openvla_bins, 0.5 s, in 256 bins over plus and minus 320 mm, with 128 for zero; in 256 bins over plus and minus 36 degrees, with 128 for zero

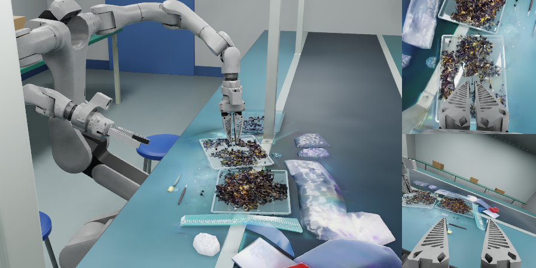R -191 29 1634, 91 40 -8, -11 5 -99, 119. L 131 24 2033, 4 99 12, -99 6 -15, 15. Camera 805, 0 -93 -36

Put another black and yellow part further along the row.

128 128 128 128 128 128 253 128 129 129 128 127 128 35
